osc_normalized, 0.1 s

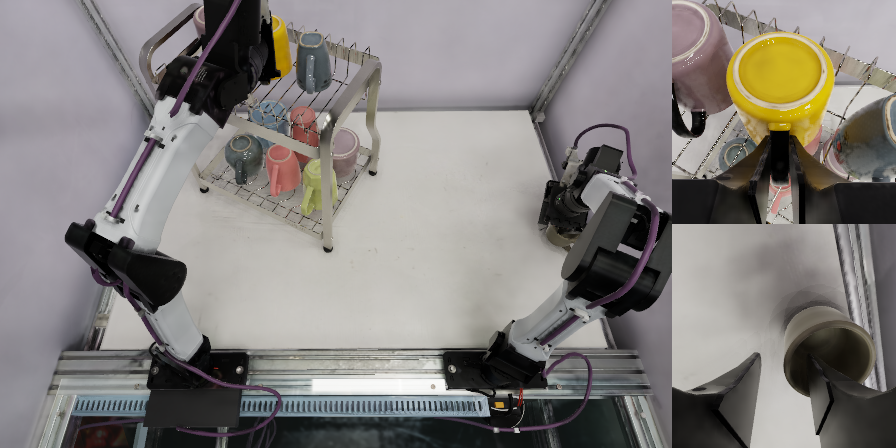R 320 -495 48, 36 -19 -91, -32 -94 7, 39. L 474 145 413, 95 0 -31, -1 -100 -3, 13. Camera -126 2 848, 50 2 -87, 0 -100 -2

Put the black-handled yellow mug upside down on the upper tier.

[-0.001, 0.000, -0.007, 0.000, 0.000, 0.000, 0.13, 0.003, -0.003, -0.017, 0.003, 0.004, -0.002, 1.00]
